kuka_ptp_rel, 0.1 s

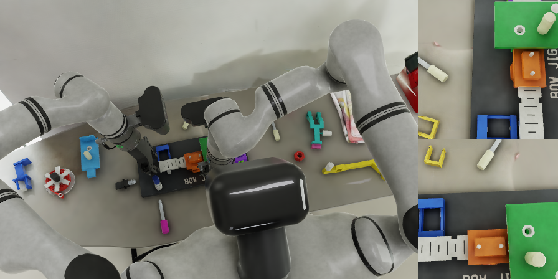R joints 99 90 -151 -95 -95 -74 281, 274 0 63, 17 0 -98, 2 -100 0, 20. L joints -65 -60 145 93 76 63 -140, 325 146 73, 1 -25 -97, -100 -2 0, 32. Camera -61 85 870, 47 -9 -88, -20 -98 0

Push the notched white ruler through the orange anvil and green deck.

R: GRIP(0.0)
L: PTP_REL {A1 -0.03, A2 0.37, A3 -0.17, A4 0.27, A5 -0.22, A6 0.16, A7 -0.01}
L: GRIP(31.8)
